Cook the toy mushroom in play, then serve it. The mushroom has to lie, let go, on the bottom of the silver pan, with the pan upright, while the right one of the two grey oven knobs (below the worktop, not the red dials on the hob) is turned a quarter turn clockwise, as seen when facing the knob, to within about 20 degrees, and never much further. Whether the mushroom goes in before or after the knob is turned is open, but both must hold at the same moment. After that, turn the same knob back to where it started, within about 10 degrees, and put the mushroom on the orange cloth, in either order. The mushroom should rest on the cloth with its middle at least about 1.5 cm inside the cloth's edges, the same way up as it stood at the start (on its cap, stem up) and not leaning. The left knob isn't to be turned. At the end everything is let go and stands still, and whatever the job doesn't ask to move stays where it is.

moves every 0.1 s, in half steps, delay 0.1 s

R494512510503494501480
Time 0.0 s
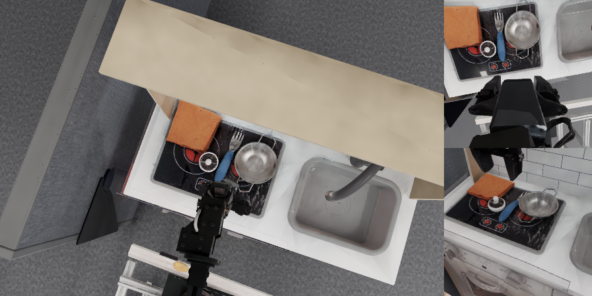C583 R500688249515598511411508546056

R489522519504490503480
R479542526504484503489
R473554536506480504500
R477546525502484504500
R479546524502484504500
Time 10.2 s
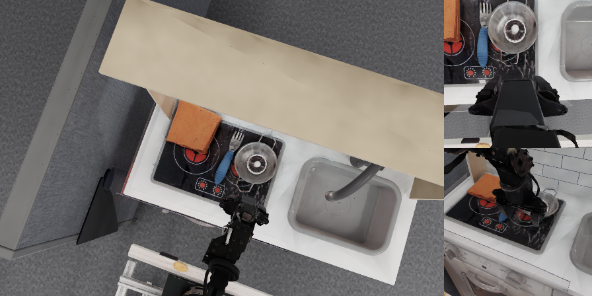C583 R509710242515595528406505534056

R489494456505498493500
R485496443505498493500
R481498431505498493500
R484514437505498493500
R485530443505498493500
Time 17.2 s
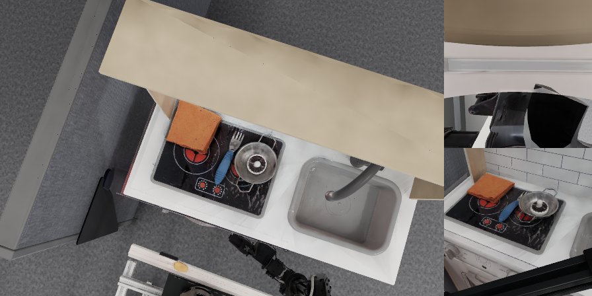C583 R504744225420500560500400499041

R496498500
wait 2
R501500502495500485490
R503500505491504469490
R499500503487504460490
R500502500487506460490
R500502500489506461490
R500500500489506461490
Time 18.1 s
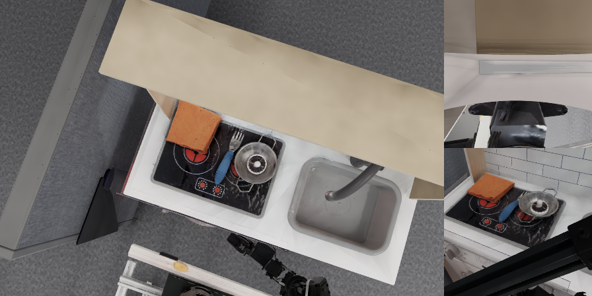C583 R504745225424529558471405509041

R500500500491508460490
R502500499491508460490
R502500499491508460490
R501500497488506459490
R503500496488504459490
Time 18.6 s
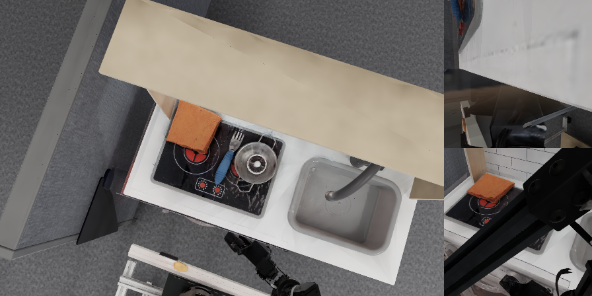C583 R504745225441557557442421519041

R503500496488504459490
R503500496488504459490
R502500495487502462490
R502500495487500462490
R502500495487500460490
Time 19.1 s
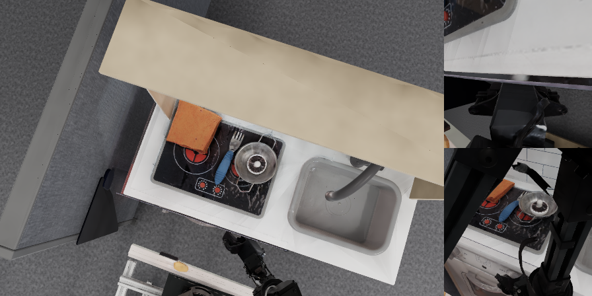C583 R504746225463577552421444526041

R501500493487500460490
R501500493486500462490
R501500493486500462490
R498500492483500462490
R499500494483500462490
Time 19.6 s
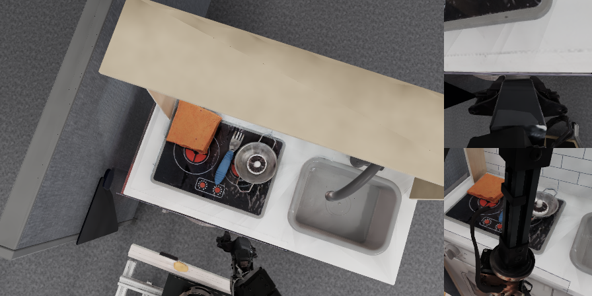C583 R505746224496590543407482530041

R500500496484498463490
R499500494490500480490
R499500494496500496490
R501500493
R503500492
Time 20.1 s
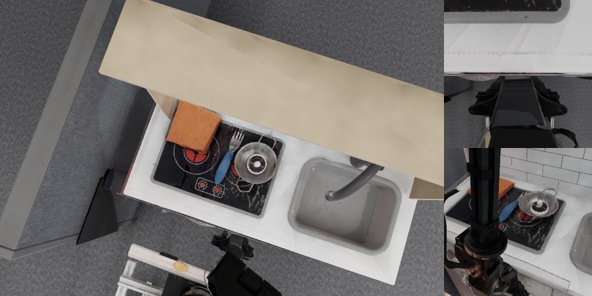C583 R505747224511592537405499531041

R503500492
R503500492
R502500495
R502500495
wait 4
R499500498499500498515
R499500498499500498515
R499500498500500500513
R503500505
R502500504
R502500504
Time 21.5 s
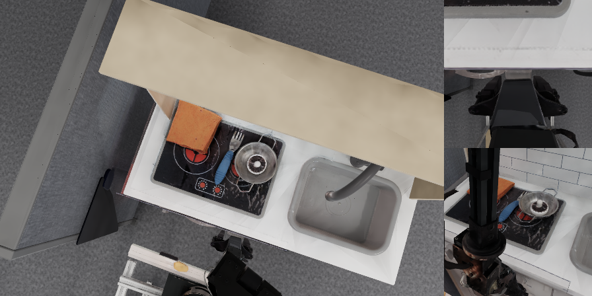C583 R505747223511593536405499531054

R502500504
R498484501498500496500
R494466496497500495500
R494434496497498486500
R496414496496498479500
R498394505504496485482
R497384508507496492482
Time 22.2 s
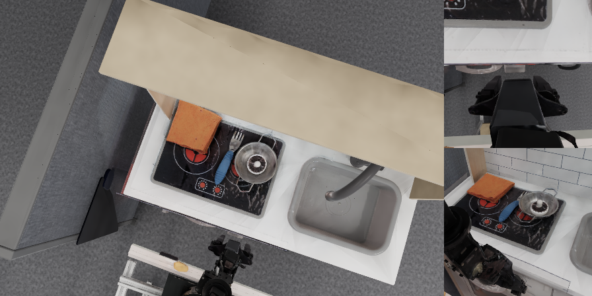C583 R505734221519593530406509532051

R504382513509498496490
R509382522511498495500
R515412548510500497500
R519444564504502500500
R513470547
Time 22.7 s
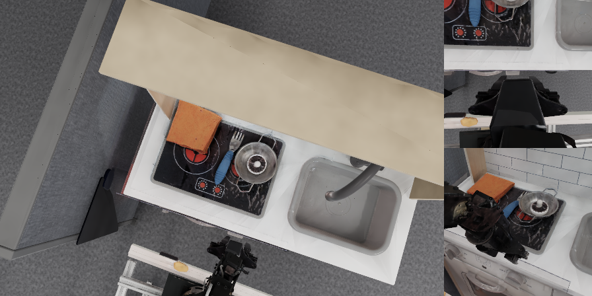C583 R506710227520592533406509533037

R512490550496500504500
R516498563495502507500
R520500575495500507500
R512500546
R509500545498502505500
